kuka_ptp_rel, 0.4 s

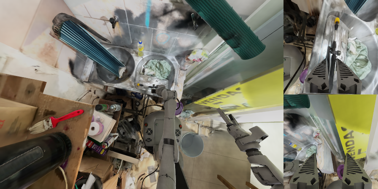R joints -100 14 24 -168 47 -67 -18, 348 -276 287, 78 -2 -63, -31 -88 -36, 119. L joints 37 -18 -3 -69 -65 -5 63, 568 154 11, 34 11 -93, 94 -4 34, 36. Camera 360 295 974, 15 1 -99, 3 -100 -1

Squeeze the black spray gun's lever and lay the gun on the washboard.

L: PTP_REL {A1 0.08, A2 -0.23, A3 -0.25, A4 -0.10, A5 0.30, A6 0.13, A7 -0.09}
L: GRIP(0.0)
